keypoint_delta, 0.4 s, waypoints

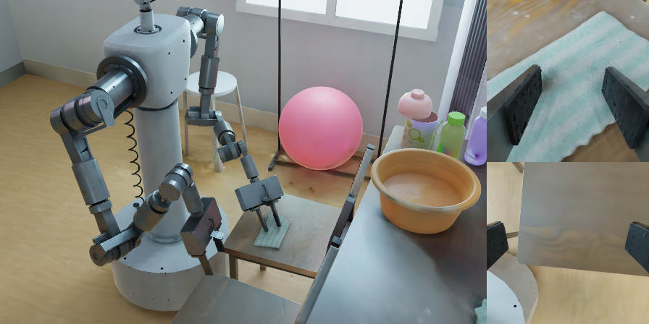R -87 1150 1159, 25 96 -8, -31 0 -95, 94. L 107 1312 1497, 35 70 -62, -86 -1 -50, 48. Camera 1335, 0 56 83, 100 0 0

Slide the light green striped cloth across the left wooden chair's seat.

R500500500500500500500500500 L561500515504501504496500499
